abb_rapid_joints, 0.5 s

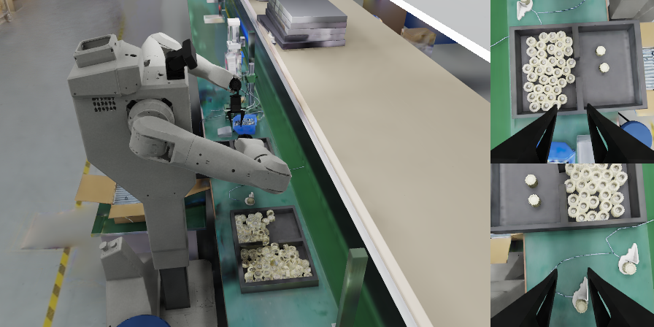R joints -73 -17 107 106 -78 -47 -11, 363 210 118, 1 45 -89, 100 -6 -2, 46. L joints 45 95 -76 -94 23 -18 64, 373 550 156, -5 -46 -89, -100 9 1, 47. Camera 130 -1469 1299, 12 82 -56, 99 -14 0
T_ROB_R: MoveAbsJ [-72.8,-16.7,107.4,105.6,-77.8,-46.7,-10.8], vmax, fine, tool0;
T_ROB_R: g_MoveTo 46.3;
T_ROB_L: MoveAbsJ [44.7,95.2,-75.9,-94.4,23.1,-18.3,63.7], vmax, fine, tool0;
T_ROB_L: g_MoveTo 46.7;

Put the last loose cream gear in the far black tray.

T_ROB_R: MoveAbsJ [-74.4,-33.7,106.5,107.4,-57.8,-40.7,12.3], vmax, fine, tool0;
T_ROB_R: g_MoveTo 46.8;
